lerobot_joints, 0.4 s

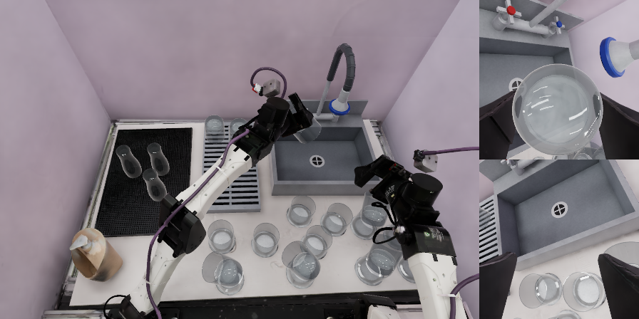R joints -8 53 53 -21 -2 24, 322 -326 270, 93 -8 -36, -23 -89 -40, 85. L joints -41 136 142 -22 -9 -49, 510 -139 297, 82 -50 -28, -19 -70 69, 72. Camera -85 46 934, 57 -1 -82, 0 -100 1
{"right_j1.pos": -8.0, "right_j2.pos": 53.1, "right_j3.pos": 52.6, "right_j4.pos": -20.8, "right_j5.pos": -2.5, "right_j6.pos": 24.3, "right_grip.pos": 99, "left_j1.pos": -41.4, "left_j2.pos": 135.8, "left_j3.pos": 141.5, "left_j4.pos": -22.2, "left_j5.pos": -9.1, "left_j6.pos": -48.9, "left_grip.pos": 85}

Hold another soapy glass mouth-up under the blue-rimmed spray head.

{"right_j1.pos": -6.6, "right_j2.pos": 46.7, "right_j3.pos": 46.9, "right_j4.pos": -25.7, "right_j5.pos": 7.0, "right_j6.pos": 13.2, "right_grip.pos": 99, "left_j1.pos": -39.9, "left_j2.pos": 133.3, "left_j3.pos": 132.1, "left_j4.pos": -23.2, "left_j5.pos": -19.0, "left_j6.pos": -33.4, "left_grip.pos": 36}
